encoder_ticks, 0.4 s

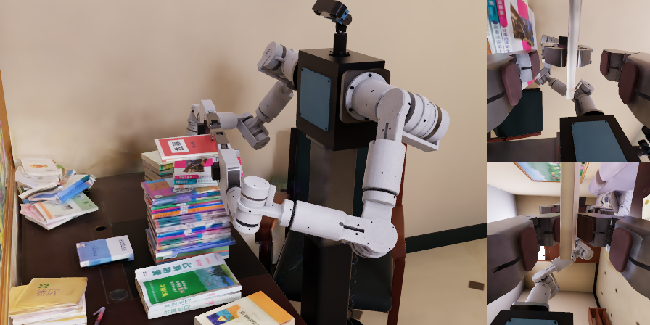R joints 117 -63 56 93 -63 50 14, 426 -7 443, 16 99 0, 0 0 -100, 17. L joints -115 -64 117 -92 -127 72 -13, 436 34 435, -15 -98 10, 1 10 99, 101. Camera 951 1674 1018, -32 -88 -34, -94 35 0
3383,1328,2685,3112,1330,2615,2202,17,738,1324,3384,1006,604,2867,1901,101

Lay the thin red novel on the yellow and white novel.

3383,1328,2685,3112,1330,2615,2202,17,738,1321,3391,994,611,2854,1895,27
